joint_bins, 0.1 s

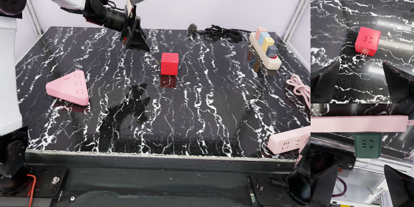R joints -39 66 50 -74 -6 -55, 107 -406 114, 7 7 -99, 28 -96 -5, 87. L joints -15 118 82 -6 55 35, 447 54 117, 20 -90 -39, -98 -22 2, 83. Camera -201 4 464, 71 1 -70, 3 -100 1

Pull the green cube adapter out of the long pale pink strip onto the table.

126 129 119 138 128 127 252 128 128 128 128 128 128 242
